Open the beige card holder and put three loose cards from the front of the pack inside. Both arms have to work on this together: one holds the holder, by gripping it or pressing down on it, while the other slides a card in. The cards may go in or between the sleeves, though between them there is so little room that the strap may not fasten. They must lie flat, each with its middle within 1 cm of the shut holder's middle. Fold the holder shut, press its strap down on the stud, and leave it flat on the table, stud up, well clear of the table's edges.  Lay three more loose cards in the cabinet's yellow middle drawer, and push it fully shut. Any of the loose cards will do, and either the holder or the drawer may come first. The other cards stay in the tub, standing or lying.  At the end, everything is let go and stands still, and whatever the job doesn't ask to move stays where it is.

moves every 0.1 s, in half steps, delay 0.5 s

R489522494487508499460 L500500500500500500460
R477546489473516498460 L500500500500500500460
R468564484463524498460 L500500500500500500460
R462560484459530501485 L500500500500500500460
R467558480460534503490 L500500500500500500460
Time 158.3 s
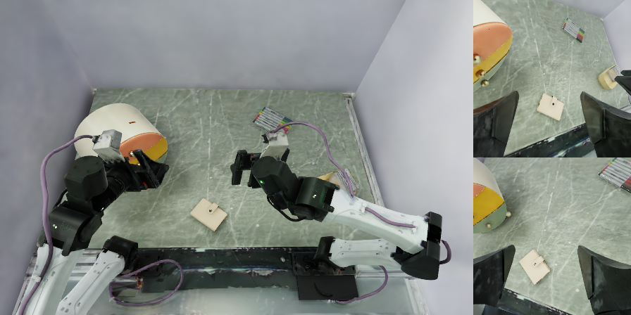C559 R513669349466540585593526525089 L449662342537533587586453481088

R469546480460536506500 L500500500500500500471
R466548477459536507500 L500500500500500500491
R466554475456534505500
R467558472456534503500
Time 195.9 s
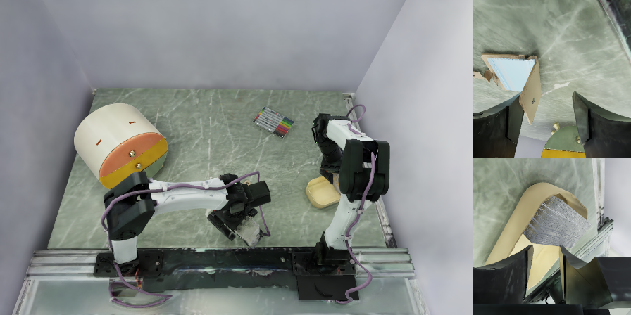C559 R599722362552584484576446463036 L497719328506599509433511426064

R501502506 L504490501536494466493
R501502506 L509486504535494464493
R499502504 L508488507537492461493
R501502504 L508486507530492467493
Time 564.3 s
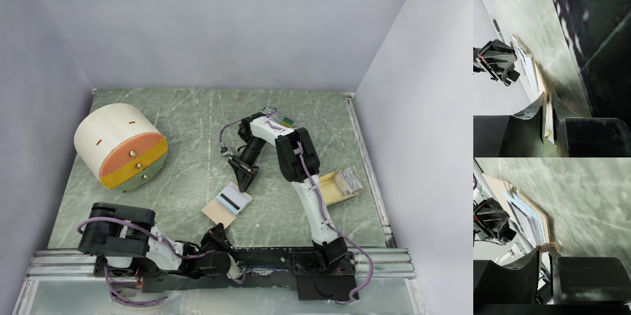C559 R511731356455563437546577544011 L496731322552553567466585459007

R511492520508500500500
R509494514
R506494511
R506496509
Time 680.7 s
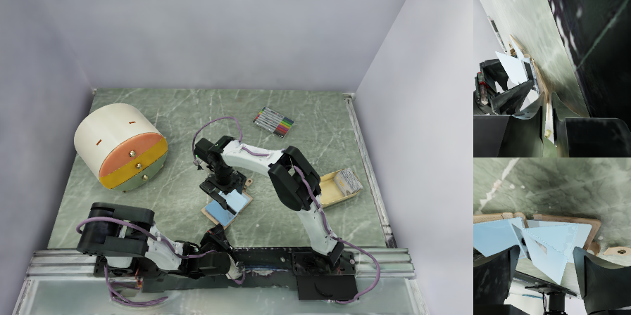C559 R502731346499599488564510576075 L496731322552554566465584459007

R505498513
R505498515
R505498515
R505498515
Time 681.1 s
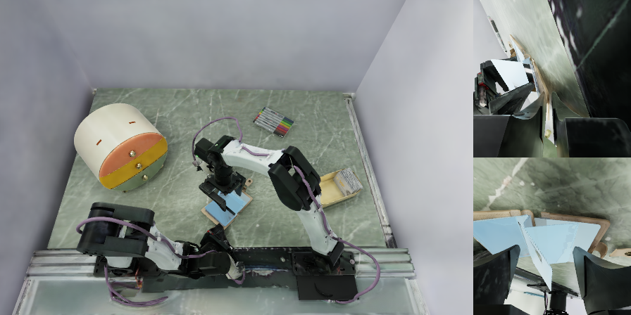C559 R501731345497599485564513576075 L496731322552554566465584459007

R505498515
R508500517
R508500517
R506498517
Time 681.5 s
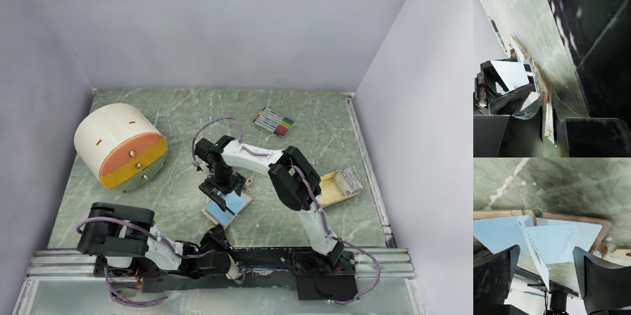C559 R501731345497599485564514576075 L496731322552554566465584459007

R508500517
R508500517
R508500517
R508500517
R508500519513498493500
R511502520521498485500
R513502524530498479500
R517500529535498474500
R517498531532500479500
R517498531527502484500
R517500531522502487500
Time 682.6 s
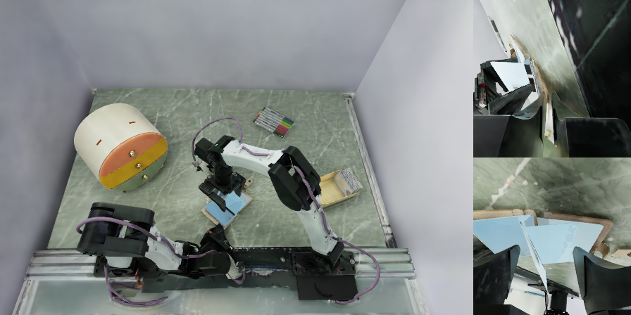C559 R501731344497599484564514576075 L496731322552554566465584459007

R517500531520502488500
R517500531520502488500
R517500531520500488500
R517500531520500488500
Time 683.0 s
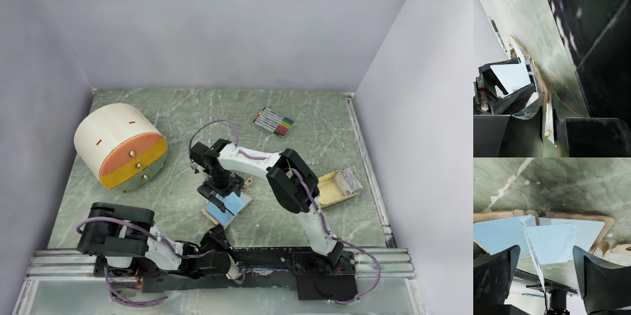C559 R501731344502600491563506577074 L496731322552554566465584459007

R517500531520500489500
R517500531520500489500
R515500530520500489500
R515500530518500490500
R515500530518500490500
R515500530518500490500
R517498531518500490500
R517496533518500490500
R518496535518500490500
R520496537518500490500
R520498537518500490500
R520502537518500490500
R520504537518500490500
R520506537518500490500
R520506537518500490500
R520506537518500490500
R520506537518500490500
R520506537518500490500
R520506535518500490500
R520506535518500490500
R517506533516500490500
R517504533516500490500
R517504531517500492500
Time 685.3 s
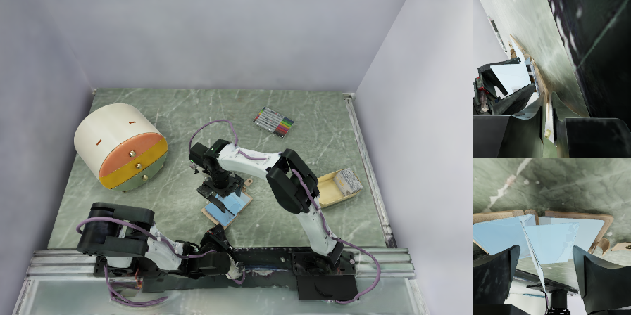C559 R501731344503600492564504577074 L496731322552554566465584459007

R515504530515500493500
R514504526513500493500
R511504522511500496500
R508504519509500496500
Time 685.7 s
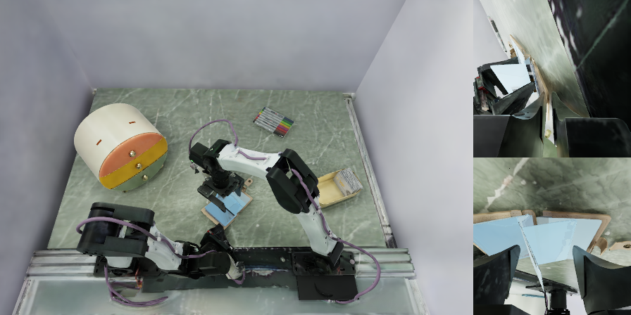C559 R501731345504600493564503577074 L496731322552554566465584459007

R505504513505500497500
R504504511
R504504507
R506498499
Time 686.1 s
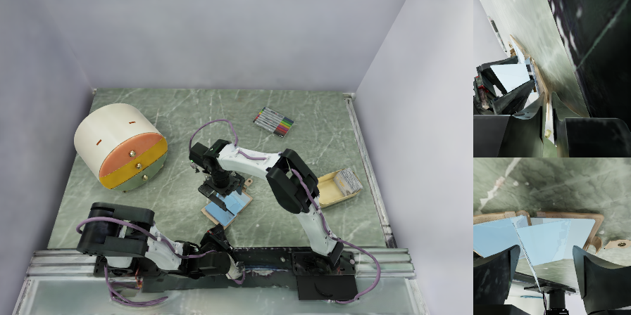C559 R502731346506600496563499577074 L496731322552554566465584459007

R507496496
R507496496
R507496496
R505496497
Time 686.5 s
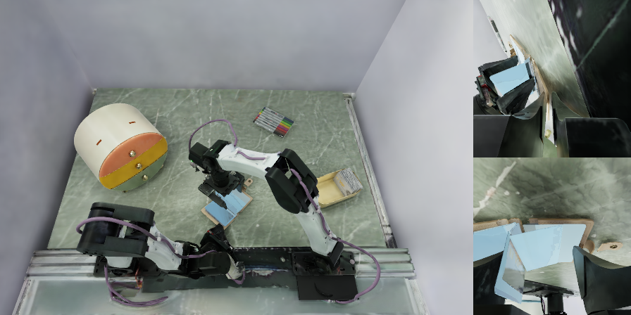C559 R502732348507600500563495577074 L496731322552554566465584459007

R505496497
R505496497
R505496497
R503496497
R502496500
R502496498
R502496498
R499496496
R497498495
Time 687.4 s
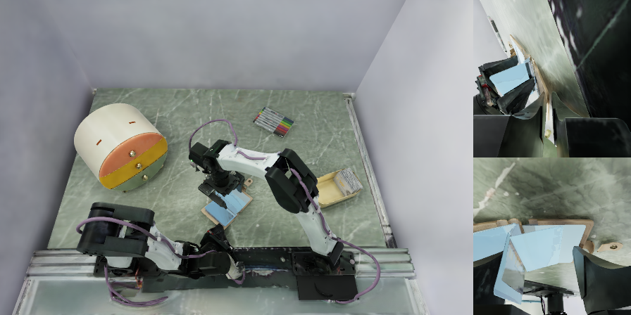C559 R502732348507600500563496577074 L496731322552554566465584459007

R497498495
R497498497
R497498497
R498492498500498502492
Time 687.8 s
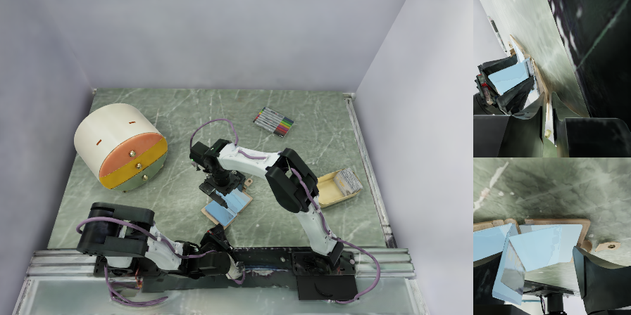C559 R503732349507600500564495577074 L496731322552554566465584459007

R498486500500498502492
R503484503500498502492
R504480507
R503484512
R503486516
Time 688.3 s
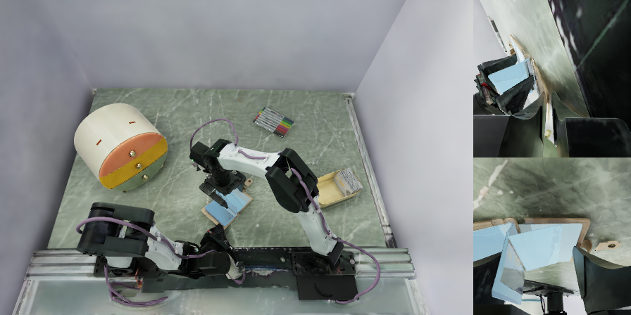C559 R503732349508600500564495577073 L496731322552554566465584459007

R502490518
R502494518
R501498516503500505500
R501502516
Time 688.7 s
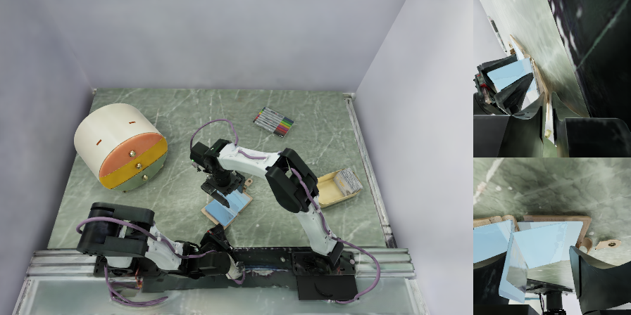C559 R504732348509600499563495578065 L496731322552554566465584459007

R501500516
R499498516503502505500
R499496516505502505500
R499496516505502503500
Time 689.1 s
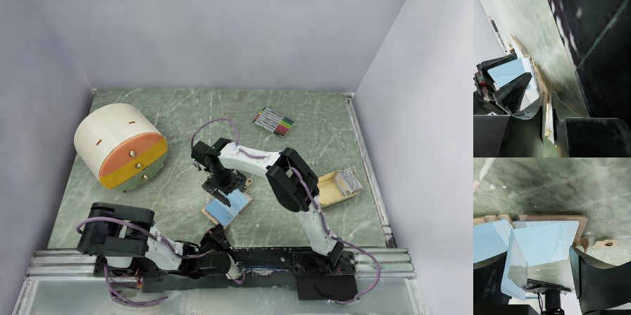C559 R505732349509600499563495578065 L496731322552554566465584459007

R499496516505500503500
R499496516505500503500
R499496516505500503500
R501496516
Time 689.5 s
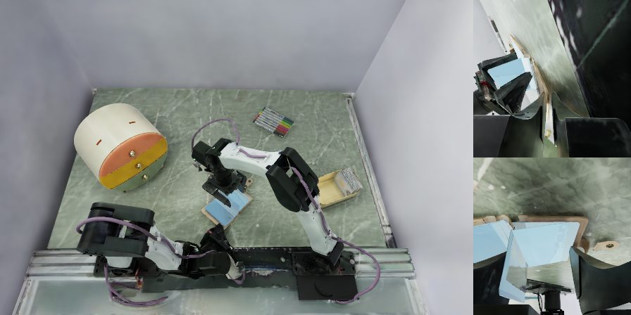C559 R505732349509600498563496578065 L496731322552554566465584459007

R503496514
R501496514
R501496514
R501496512
R501496512
R501496512
R501496512
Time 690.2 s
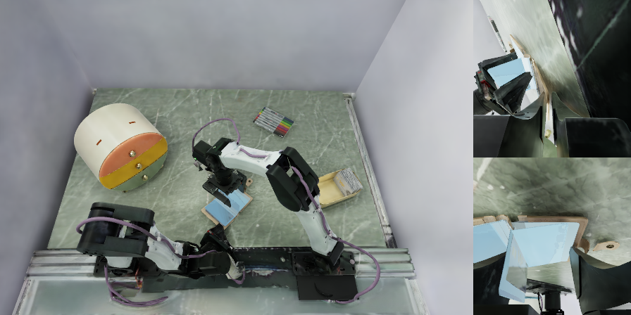C559 R505732349508600497563497578065 L496731322552554566465584459007

R503496512
R502496510
R502496510
R502496508
R502496508
R501496506
R503498505
R503498505
R503498505
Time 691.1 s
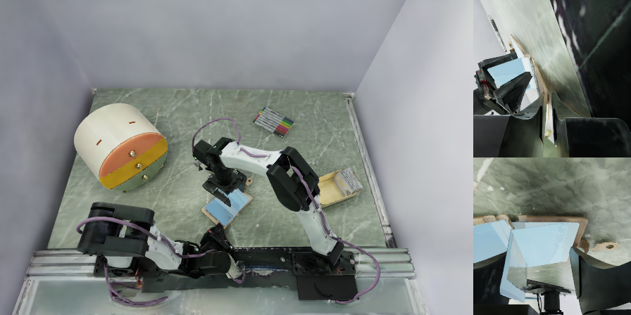C559 R505732350507600497563497578065 L496731322552554566465584459007

R503498505
R503498503
R503498503
R503498503
R503498503
R503498503
R503498503
R500484500
R497470495
R491456488502502500500
R484446481502500502500
R474442473501500504500 L499504496
R467442462497500507500 L499504496
R461450443490498510500
R451466416478498513500
R454484412472498510500
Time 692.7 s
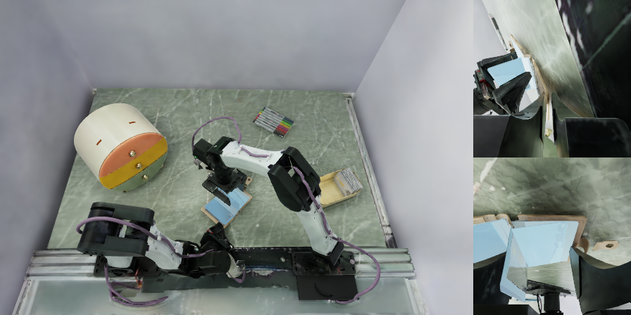C559 R505731350506600499563497578065 L496730323551553567466585459007

R455494414472498510500
R460500421471500508500
R464502426471500508500
R466502426471500508500
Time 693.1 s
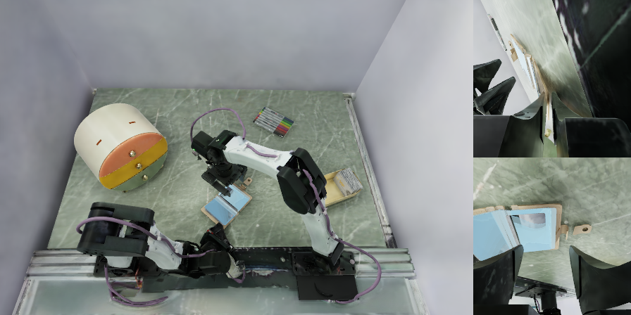C559 R504722355506599512563488576065 L496731323551554567465584459007

R464504426472500510500
R465506432472500510500
R471508443473500510500
R479508460475502509500
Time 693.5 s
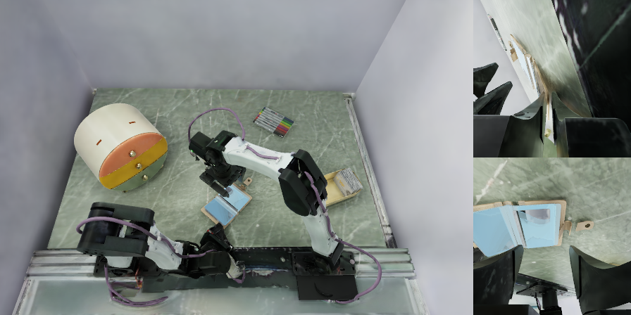C559 R503720354505599512563487577065 L496731322551554567465584459007

R485512470479502509500
R489512478483500506500
R491514486487500505500
R494512491492500502500
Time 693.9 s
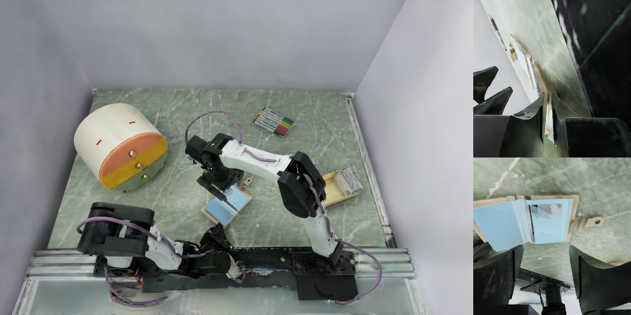C559 R501719349505599509562490578065 L496731322551554567465584459007

R497508497
hold
hold
hold
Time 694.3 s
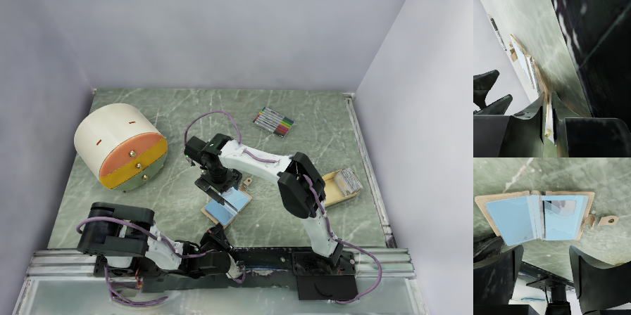C559 R499719345502600503563497577065 L496731322551554567465584459007

hold
R509514512502498500511
R517524521502500500511
R519528521502498498509
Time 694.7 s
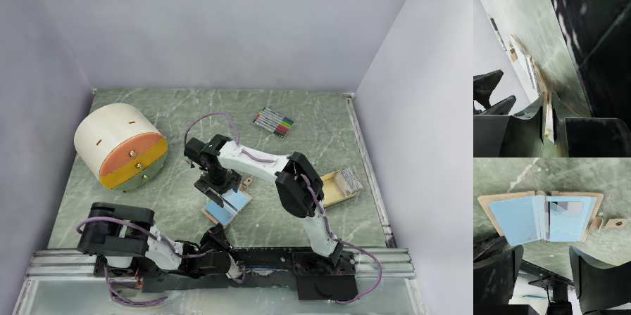C559 R499720344502600499563499577065 L496731322551554567465584459007

R523534522
R520534518
R519536514
R519536512
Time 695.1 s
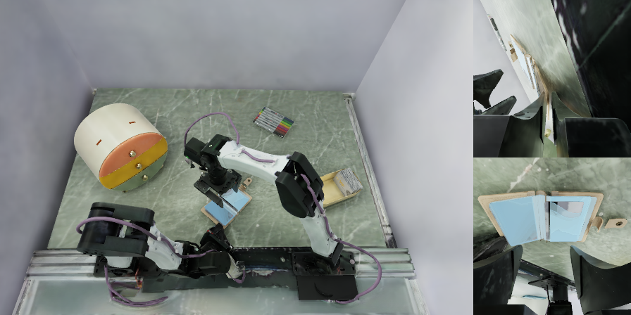C559 R499720344501600499563500578071 L496731322551554567465584459007

R516530509
R516528507
R513530505
R515534505
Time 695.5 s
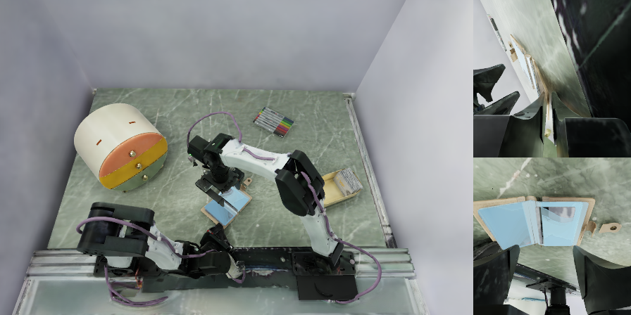C559 R500723347501600500564500577075 L496731322551554567465584459007

R515530505
R513526505
R513520503
R513516503
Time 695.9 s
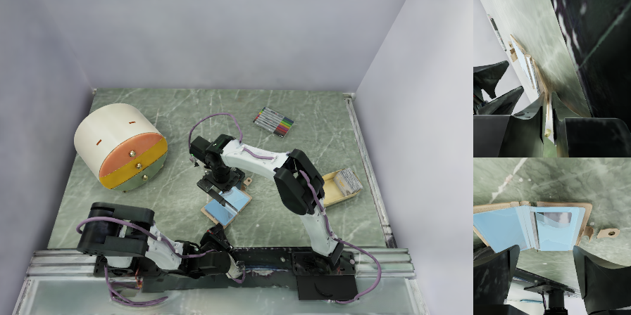C559 R501725348501600500563500577075 L496731322551554567465584459007

R513516501
R515516501
R513514501
R509508502
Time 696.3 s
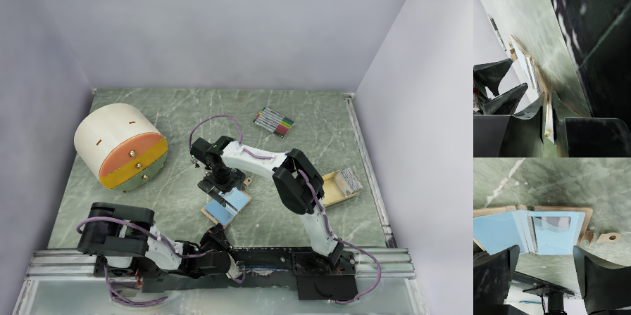C559 R501727348501600500563500577075 L496731322551554567465584459007

R503504503
hold
hold
hold
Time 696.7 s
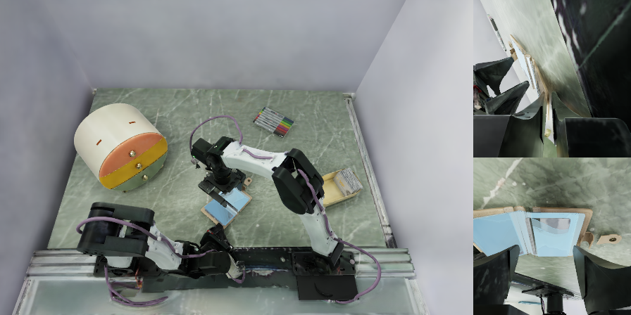C559 R502728348501600499563500578075 L496731322551554567465584459007

hold
hold
R502504502
R505506505
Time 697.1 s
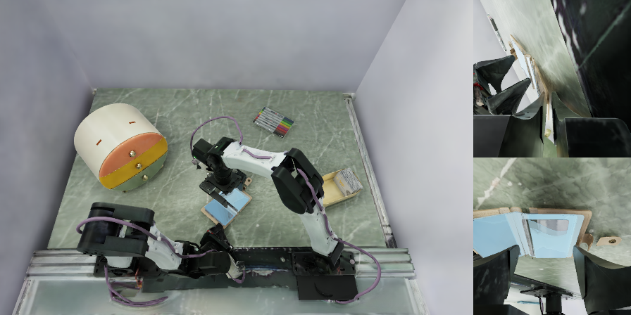C559 R503729349502600499563499578075 L496731322551554567465584459007

R505512505
R505514505
R502516502
R500514500
R498510500
R498504500
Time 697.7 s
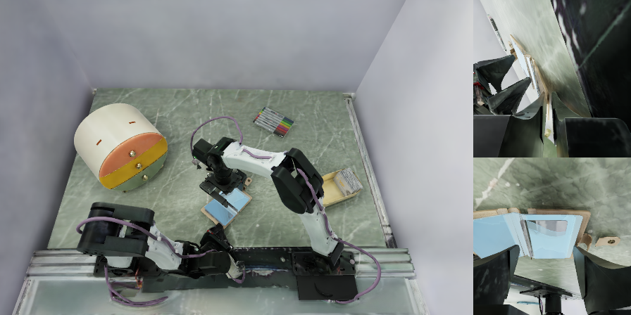C559 R503730349502600500563499578075 L496731322551554567465584459007

hold
hold
hold
R503500503502500500495
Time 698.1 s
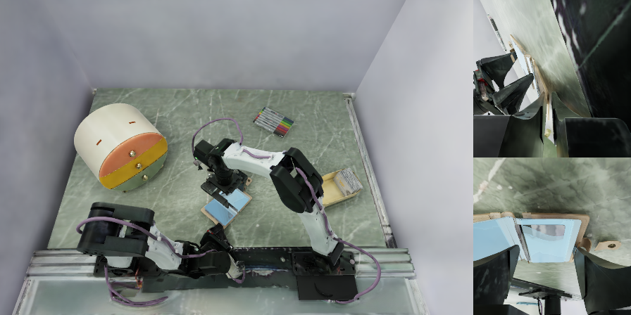C559 R504732349503600499563499578075 L496731322551554567465584459007

R506500507502500500495
R506500507502500500494
R503500505500500500494
R503498505500500500494
R503498505500500500494
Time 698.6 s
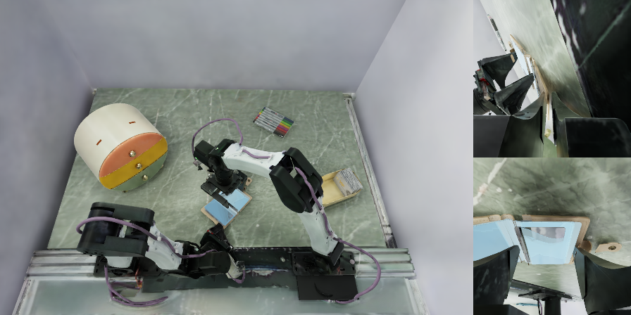C559 R504732349503600500563499578075 L496731322551554567465584459007

R503498505500500502494
R503498503500500502494
R503498503500502500494
R503498503
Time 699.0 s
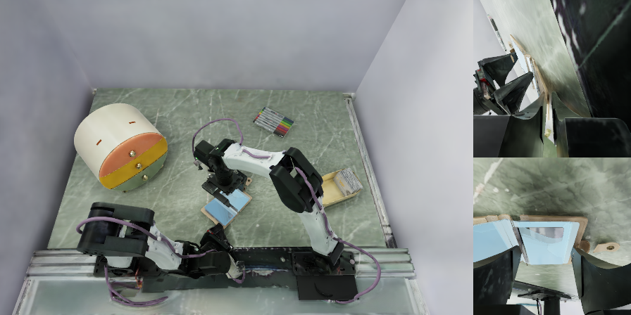C559 R504732350503600500562498578068 L496731322551554567465584459007

R503498503
R503498503
R503498503500500500507
R501500504
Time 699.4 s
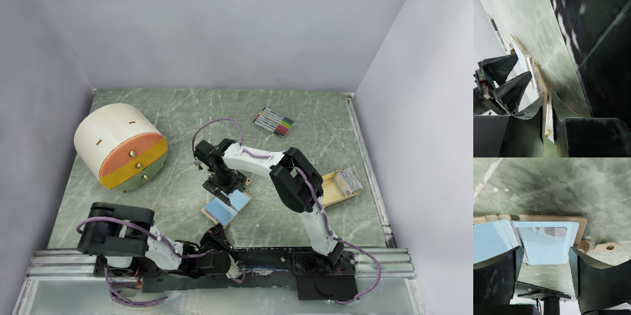C559 R504732350503600500562498578062 L496731322551554567465584459007

R501500504
R501500504
R501498504
R501498504
hold
R504496507
R506494509
R509490512
R509488514
R509484514
R509482514
R513462522504502501500
R514440526503504503500
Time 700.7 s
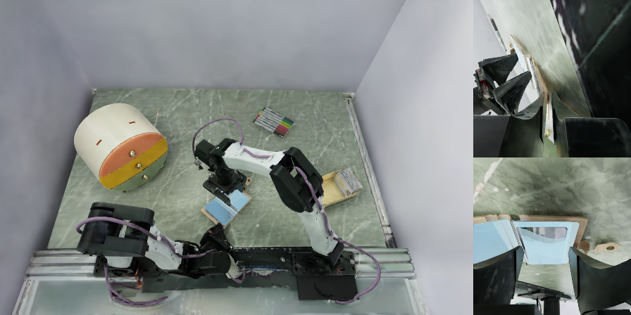C559 R504732350502600499563499578061 L496731322551554567465584459007

R531434547495512513500
R545432566488520521500
R555434586486526530500 L497502503
R565438601490526531500 L496502501
